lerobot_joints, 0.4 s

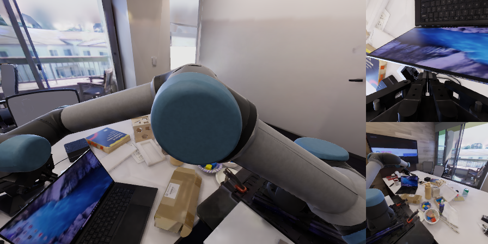R joints -134 -30 48 -108 -118 184, 619 -571 223, -33 -35 -88, 66 58 -47, 1. Camera 516 -1 651, -58 -66 -47, -76 65 3
{"j1.pos": -133.9, "j2.pos": -29.8, "j3.pos": 47.9, "j4.pos": -108.2, "j5.pos": -118.4, "j6.pos": 183.8, "grip.pos": 1}

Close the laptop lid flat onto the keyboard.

{"j1.pos": -133.4, "j2.pos": -40.7, "j3.pos": 66.2, "j4.pos": -115.5, "j5.pos": -118.4, "j6.pos": 184.4, "grip.pos": 0}
